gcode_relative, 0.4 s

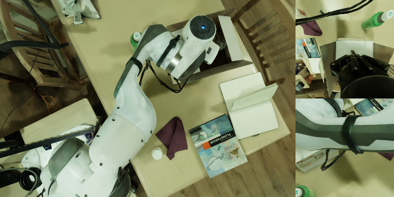R 598 257 261, -2 0 -100, 18 98 0, 0. Camera 372 126 1270, 3 5 -100, 89 -46 0

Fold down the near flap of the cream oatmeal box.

G91 G1 X11.8 Y-0.4 Z0.9 A0.0 B-0.7 C-0.6 S0.0
